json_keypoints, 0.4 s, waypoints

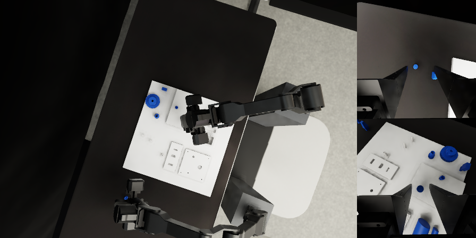R 398 -3 71, 45 28 -85, 53 -85 0, 37. L 504 369 61, 51 12 -85, 28 -96 3, 57. Camera 414 40 1196, 2 -4 -100, -93 -38 0
{"right": {"points": [343.2, -36.7, 172.8, 382.6, 21.4, 71.4, 412.9, -27.4, 71.4]}, "left": {"points": [442.2, 354.0, 162.7, 514.3, 331.7, 61.8, 493.0, 405.5, 59.5]}}

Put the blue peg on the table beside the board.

{"right": {"points": [342.9, -36.0, 138.7, 382.5, 21.5, 37.1, 412.2, -26.3, 37.2]}, "left": {"points": [442.2, 354.0, 162.8, 514.4, 331.6, 62.0, 493.0, 405.7, 59.7]}}
